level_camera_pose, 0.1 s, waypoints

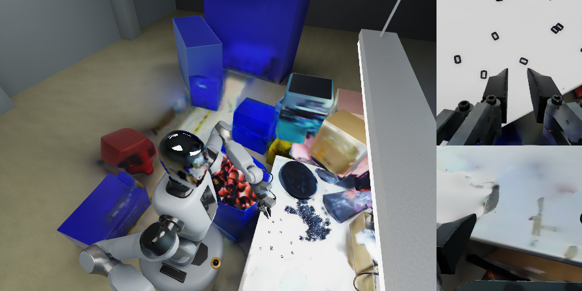R 20 1168 71, 82 57 -11, -14 1 -99, 98. L 305 1239 592, 35 81 -48, -74 -8 -67, 21. Camera 1347, 0 72 69, 100 0 0
R505792268582557489486501401098 L576810398535581452426492433021

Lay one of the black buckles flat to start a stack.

L584822401529590468427500432020
